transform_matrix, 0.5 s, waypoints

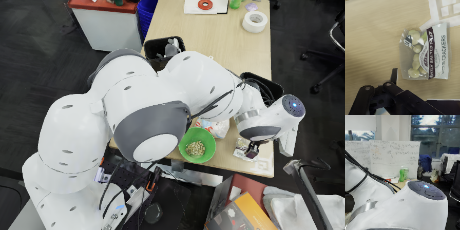R 442 -443 65, 0 1 -100, -100 0 0, 89. Camera 74 -262 885, 40 19 -90, 41 -91 -1
matrix: -0.001 -1.000 -0.001 0.442 -1.000 0.001 0.007 -0.443 -0.007 0.001 -1.000 0.065; gripper: 0.089

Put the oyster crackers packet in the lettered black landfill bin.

matrix: 0.033 -0.999 -0.003 0.438 -0.999 -0.033 0.001 -0.445 -0.001 0.003 -1.000 0.003
